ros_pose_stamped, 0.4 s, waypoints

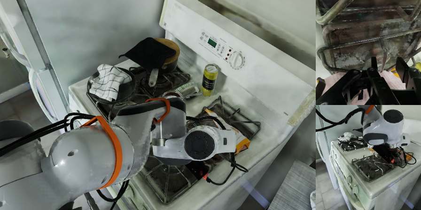R 678 -94 80, 58 26 -77, -5 96 29, 32. Camera 207 -362 863, 42 49 -77, 76 -65 0
pose: {position: {x: 0.6780, y: -0.0936, z: 0.0802}, orientation: {x: 0.021, y: 0.941, z: 0.147, w: 0.303}}
gripper: {position: 0.0322}

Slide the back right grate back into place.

pose: {position: {x: 0.6963, y: -0.0820, z: 0.0518}, orientation: {x: 0.021, y: 0.941, z: 0.149, w: 0.303}}
gripper: {position: 0.0320}
